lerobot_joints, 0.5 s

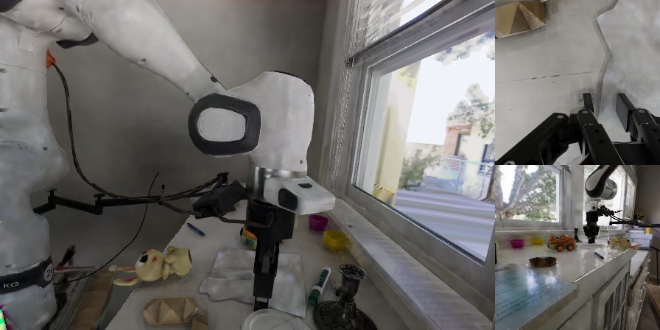R joints -11 1 -18 -130 0 131 -4, 453 -251 16, -2 -1 -100, 40 92 -2, 30. Camera 312 -586 285, 28 95 -15, 96 -27 8
{"j1.pos": -11.0, "j2.pos": 0.7, "j3.pos": -17.9, "j4.pos": -129.9, "j5.pos": -0.4, "j6.pos": 131.0, "j7.pos": -4.0, "grip.pos": 34}

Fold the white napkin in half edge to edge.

{"j1.pos": -11.0, "j2.pos": 0.7, "j3.pos": -17.9, "j4.pos": -130.6, "j5.pos": 0.8, "j6.pos": 132.1, "j7.pos": -4.6, "grip.pos": 34}
